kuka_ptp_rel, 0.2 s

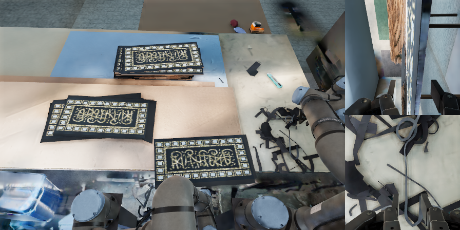R joints -111 -100 -105 -64 90 -9, 446 -662 158, 0 1 -100, -23 -97 -1, 31. L joints -175 -138 -109 -114 165 -92, 158 -30 1, 94 35 0, 0 0 -100, 48. Camera -99 45 1055, 53 -1 -85, 3 -100 3

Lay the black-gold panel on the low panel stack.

R: GRIP(29.9)
L: GRIP(7.1)
